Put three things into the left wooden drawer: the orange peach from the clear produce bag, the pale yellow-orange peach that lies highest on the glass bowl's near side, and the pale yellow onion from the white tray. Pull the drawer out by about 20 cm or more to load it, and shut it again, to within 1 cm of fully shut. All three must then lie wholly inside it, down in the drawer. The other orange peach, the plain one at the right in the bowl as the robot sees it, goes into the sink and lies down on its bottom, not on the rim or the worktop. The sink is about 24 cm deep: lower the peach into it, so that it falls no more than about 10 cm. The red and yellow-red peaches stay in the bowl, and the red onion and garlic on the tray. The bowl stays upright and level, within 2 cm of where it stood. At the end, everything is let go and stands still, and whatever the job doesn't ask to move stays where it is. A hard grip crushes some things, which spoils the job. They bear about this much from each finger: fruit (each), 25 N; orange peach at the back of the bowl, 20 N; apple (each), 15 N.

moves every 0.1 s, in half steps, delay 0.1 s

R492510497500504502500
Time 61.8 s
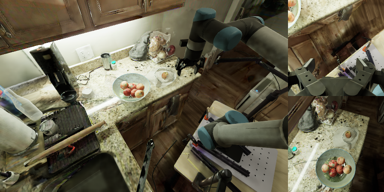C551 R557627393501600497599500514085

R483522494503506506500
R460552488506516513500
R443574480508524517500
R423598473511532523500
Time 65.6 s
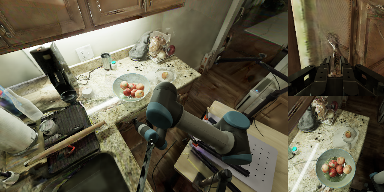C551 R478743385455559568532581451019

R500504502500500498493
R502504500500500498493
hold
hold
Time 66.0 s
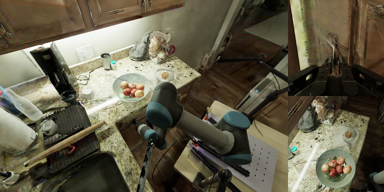C551 R477743385456559567532581451012

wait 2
R505502495498500498500
R509502491495500497500
R519502475487500492500
R525502462480500487500
R535502447473500482500
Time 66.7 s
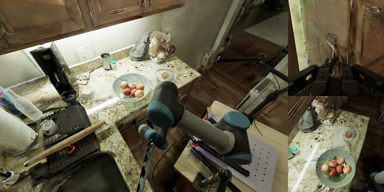C551 R479743382457563565535577447012

R538502440469500478500
R543502433469500478500
R545502431471500480500
R548502426478500485500
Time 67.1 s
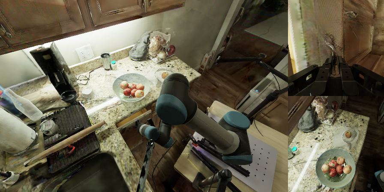C551 R486743372466579552543562434012

R550504424482500488500
R552502422489500493500
R551502420495500495500
R553502420
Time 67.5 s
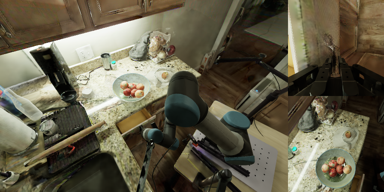C551 R495743359472585544546552428012

R551502420
R551500420
R549500420
R546500429
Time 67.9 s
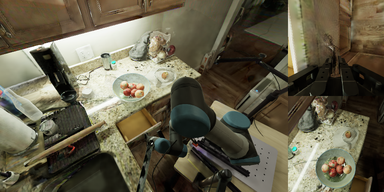C551 R504743345473586544547552428012

R540498438
R526498458
R516498473
R508498487
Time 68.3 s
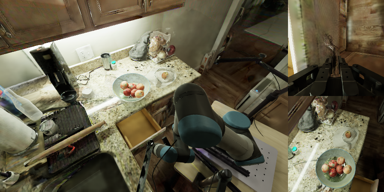C551 R510744336473586544547552428011

R505498491
R503498493498498500507
R501498496498498500507
R501498496500500500507
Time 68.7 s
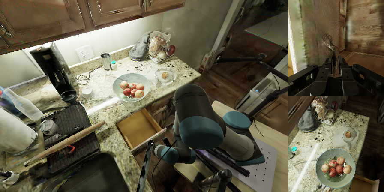C551 R511744334473586543547551428015

hold
hold
hold
hold
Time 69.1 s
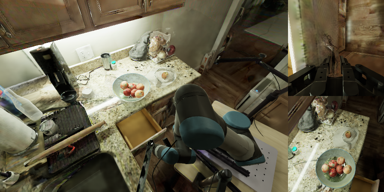C551 R511744334473586544547551428019

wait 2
R503486493
R508472487
R513432478
R518402473
R512368484
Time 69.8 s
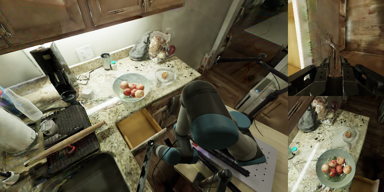C551 R513736331473586544547551428019

R503354495
R494346515498504502540
R491348521496506503540
R486358542492514501540
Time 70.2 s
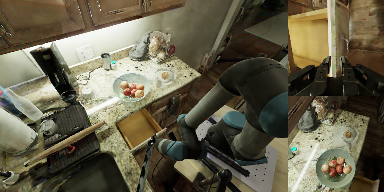C551 R513709331473586543546551428027

R482362555490520501540
R477382578486532502535
R475394591484538502523
R471422607480546503511
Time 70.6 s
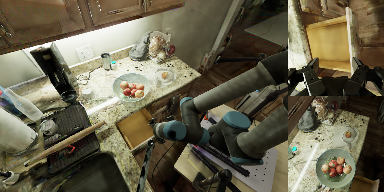C551 R510686342478589541535546418074

R470440613478550503500
R467464620476554503500
R467476620476556501500
R467492622474558502500
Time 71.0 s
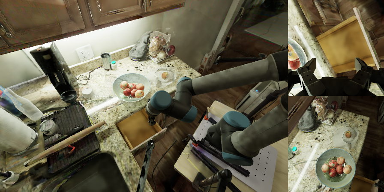C551 R505675363489594533505534406080

R467502622474558502500
R467510622474558502500
R467514622476558501500
R467516622474558502500
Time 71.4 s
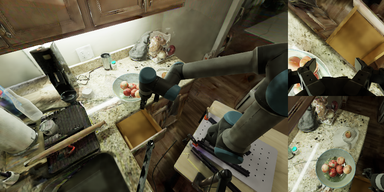C551 R498674385497598521470519406080

R467518622474556502500
R468516616476552501500
R471516607480548501500
R481514577486534502500
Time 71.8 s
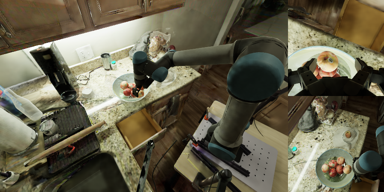C551 R492676406500600506439505421080

R487512552490522501500
R495510523494508501500
R497508510
R500506500
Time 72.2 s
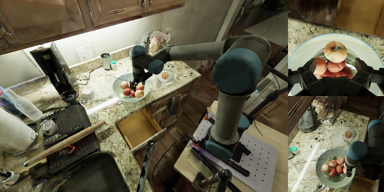C551 R490677415499600500430500429080

R500506500
R500506500
R500504502
hold
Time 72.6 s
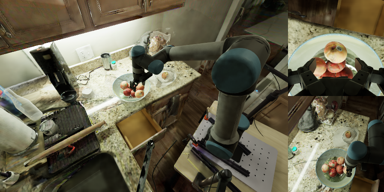C551 R490678415500600500430500429080

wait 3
R500514500
R502528498
R502550498
R502560498
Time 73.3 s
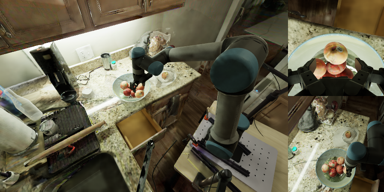C551 R490681415500600500430500429080

R500564500
R500558498
R502546498
R502538498
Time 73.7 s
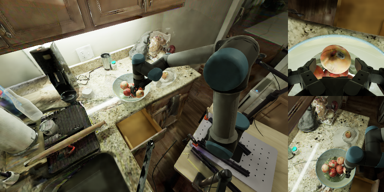C551 R490691415500600500430500429080

R502522500
R500514500
R502504498500500500482
R502504498500500500482
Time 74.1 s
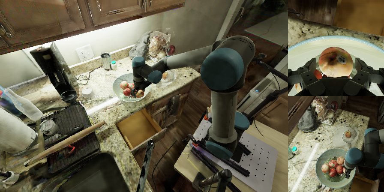C551 R490695415500600500430500429079

R502502498500500500484
hold
hold
hold
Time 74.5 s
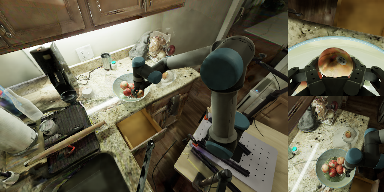C551 R490696415500600500430500429062

R500484500
R500466500
R500428500
R498400500
R498404502
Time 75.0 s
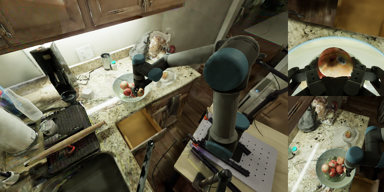C551 R491688415500600499430500429062

R498428502
R498464500
R498480500
R498492502
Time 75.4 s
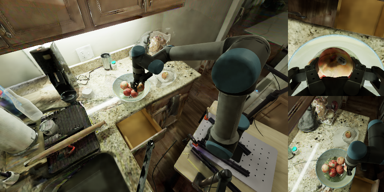C551 R491678415500600499430500429062

R498492502
R498492502
R498492500
R498494500
hold
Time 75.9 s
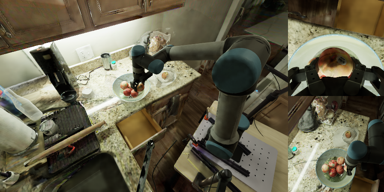C551 R491677415500600499430500429062

hold
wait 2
R504498487500502500500
R508498475
R518496439500506500500
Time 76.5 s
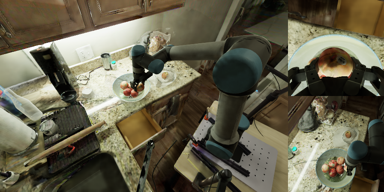C551 R491677414500600500429500429062

R526494411500510500500
R535494380500514500500
R538496369500514500500
R541514363500514500500
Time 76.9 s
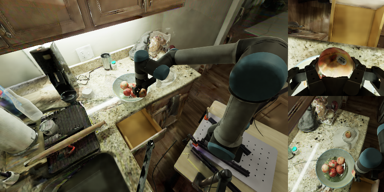C551 R496676397500600500425500434062

R539528365500514500500
R537556376500514498500
R534574384500512498500
R529606407502510500500
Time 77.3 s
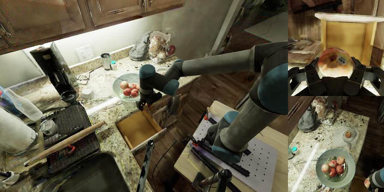C551 R503682373500600499419500441062

R524622426502508500500
R516640453
R512644470
R508652487
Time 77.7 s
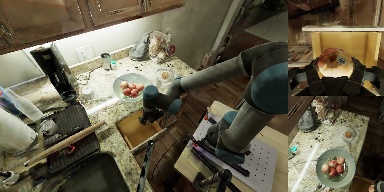C551 R506703361500600501417500445062

R507652493
R506648497
R506640497
R506614497
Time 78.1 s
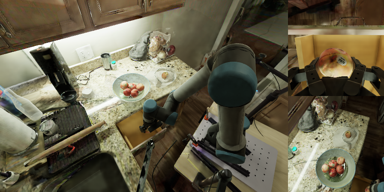C551 R506729360500600501417500445062

R506592497
R506562497
R504548497
R504526497
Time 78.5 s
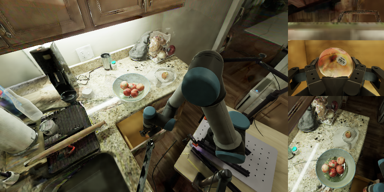C551 R506744360500600500417500445062

R504516497
R504508497498502500516
R504508497498502500516
R506508497500500498515
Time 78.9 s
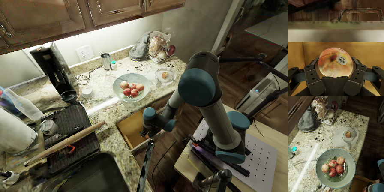C551 R506746360500600500416500445069

R506508499
R504506499
hold
hold
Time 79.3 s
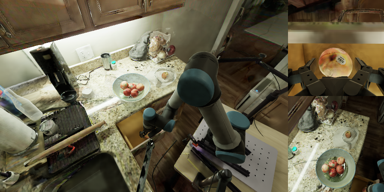C551 R507747360501600500417501445078

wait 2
R500486500
R500472500
R500432500
R500402500
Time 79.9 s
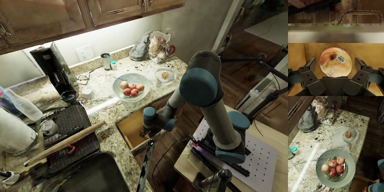C551 R507744359501600500417501445078

R498368500
R498356502
R501348506500502502507
R502346512503502504507
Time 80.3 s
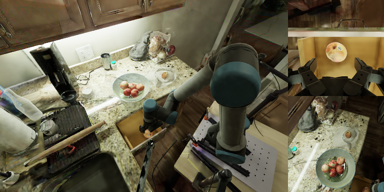C551 R507722359501600500416501445078

R508350527505502505506
R514354540509502505500
R525370565513506506500
R532380582515508508500
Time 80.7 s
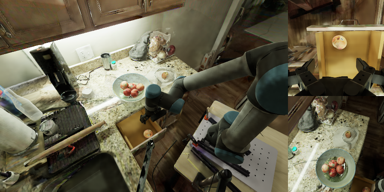C551 R509696365499600503416501446085

R541404605518508510500
R547420615520508509500
R554448624524510511500
R557462627524512511500
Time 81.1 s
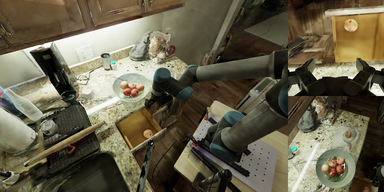C551 R517680383494599514413502451085

R559482631526512510500
R557490633524510511500
R559496631526510510500
R559496631524510511500
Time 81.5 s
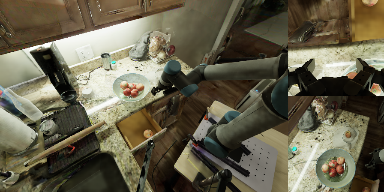C551 R527676407489595530409503458085

R559498629524512511500
R559500631524510511500
R557504631524510511500
R557506631524510511500
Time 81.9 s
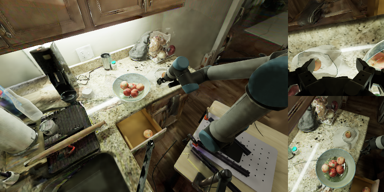C551 R538676431485588545406503465085

R553518632522512511500
R551528630521510509500
R538548614517508508500
R528558599513506506500
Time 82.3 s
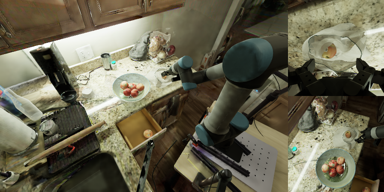C551 R547680455483580558404501471085

R513554563507504503500
R503540538
R498518512
R499508506
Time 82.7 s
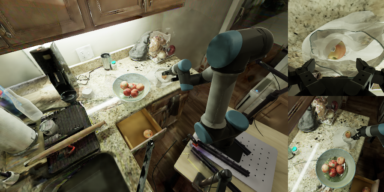C551 R550689466483577561404500474085

hold
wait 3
R499508508
R496518515
R494536527
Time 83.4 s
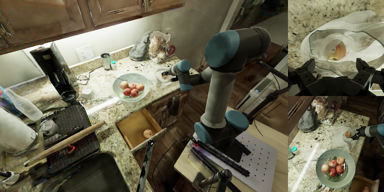C551 R549690467483577562404500473085

R491548536
R491552538
R491548536
R492540531
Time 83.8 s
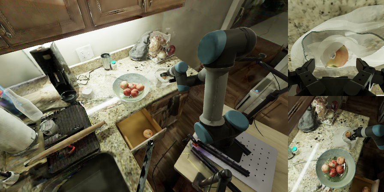C551 R548698473483577562404500473085

R490538532
R493530525
R495524521
R497514510
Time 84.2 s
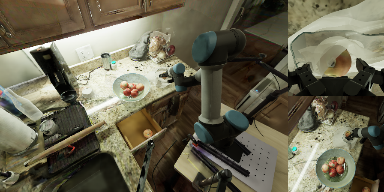C551 R547705478483577562404500473085

R497508507
R498502502500500500474
R498502502500500500474
R500502500500500500476
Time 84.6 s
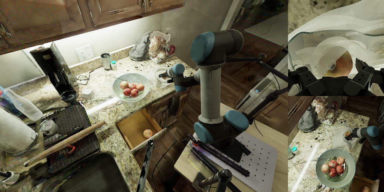C551 R546706479483577562404500473075

R500502500500500500491
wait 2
R501492492
R504482485
R509458466
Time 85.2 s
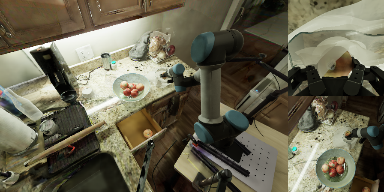C551 R546706479483577562404500473059

R514440454
R514426445
R514424445
R512440458
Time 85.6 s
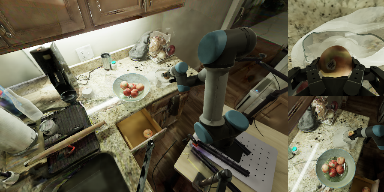C551 R549696470484577561404501473059

R508456471
R502478488
R501488494
R500494498
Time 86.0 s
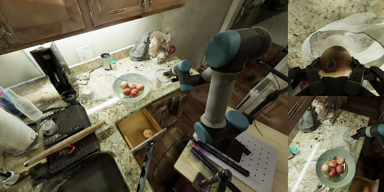C551 R550690466483577561404501473059

R500494498
R500494500
R500494500
R500496500
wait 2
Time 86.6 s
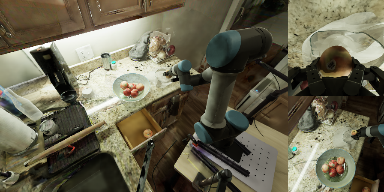C551 R550689465483577562404501473059

hold
R497488490
R494478483
R481454454
R472440433498498498500
R456432403492496497500
